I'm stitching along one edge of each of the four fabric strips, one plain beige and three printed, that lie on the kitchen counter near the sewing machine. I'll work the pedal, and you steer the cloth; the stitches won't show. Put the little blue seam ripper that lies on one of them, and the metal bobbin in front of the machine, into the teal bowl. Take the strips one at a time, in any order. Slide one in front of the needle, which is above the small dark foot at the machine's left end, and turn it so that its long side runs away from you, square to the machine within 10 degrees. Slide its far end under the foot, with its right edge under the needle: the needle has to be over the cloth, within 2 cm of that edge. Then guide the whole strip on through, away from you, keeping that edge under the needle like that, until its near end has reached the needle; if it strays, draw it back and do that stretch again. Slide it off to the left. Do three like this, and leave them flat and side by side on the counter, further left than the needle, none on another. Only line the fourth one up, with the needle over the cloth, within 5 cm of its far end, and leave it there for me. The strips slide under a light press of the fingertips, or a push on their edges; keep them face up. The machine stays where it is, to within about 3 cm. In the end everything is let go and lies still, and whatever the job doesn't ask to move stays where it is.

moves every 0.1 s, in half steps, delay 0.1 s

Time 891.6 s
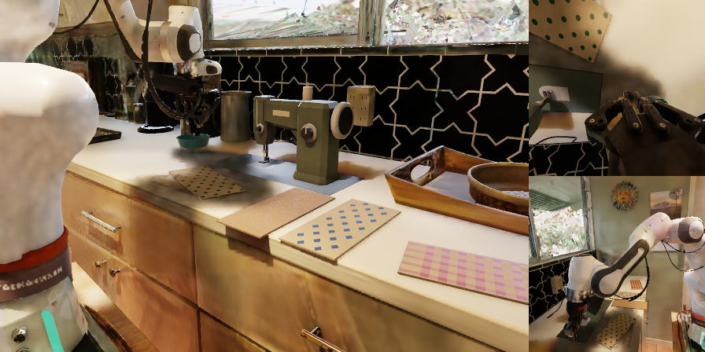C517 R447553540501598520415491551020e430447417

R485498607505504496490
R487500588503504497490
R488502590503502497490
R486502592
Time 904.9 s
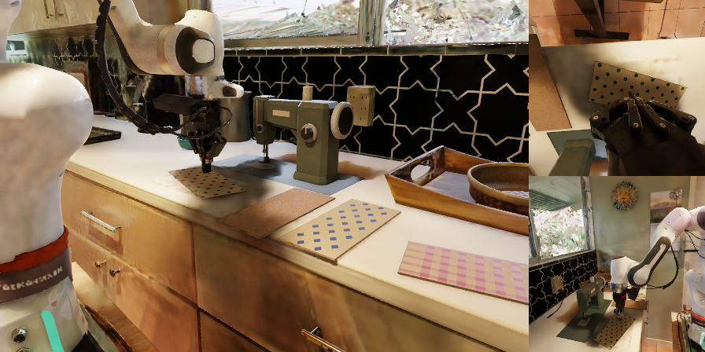C517 R466565475499600500428499569000e428433383

R504502486
R501498491
R499494496
R498492499
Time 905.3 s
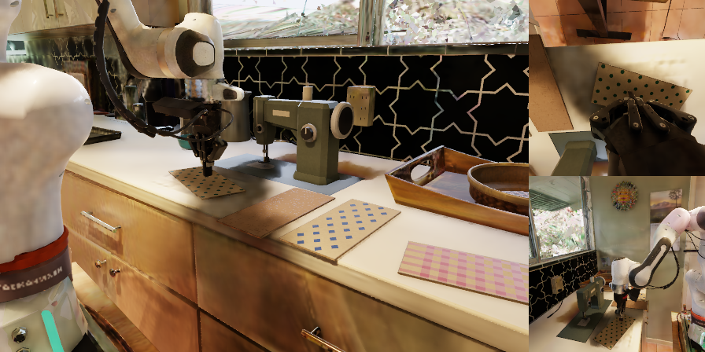C517 R467566473500600500427500569000e428433383

R498494499
R498496499
hold
hold
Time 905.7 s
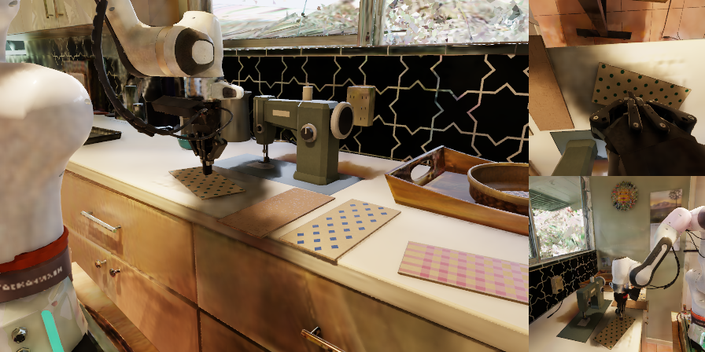C517 R467565473500600500428500569000e428433382

hold
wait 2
R499514502
R501532502
R501546504
